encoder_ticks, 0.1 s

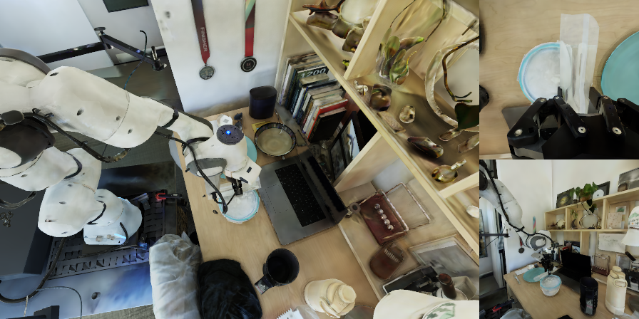R joints -7 1 10 -145 -2 148 2, 469 21 136, 3 -1 -100, -2 100 -2, 51. Camera 415 -328 954, 9 50 -86, 98 -18 0
1964,2056,2163,397,2023,3737,2070,51

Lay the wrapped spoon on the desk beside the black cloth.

1935,2010,2136,373,2048,3701,2097,12
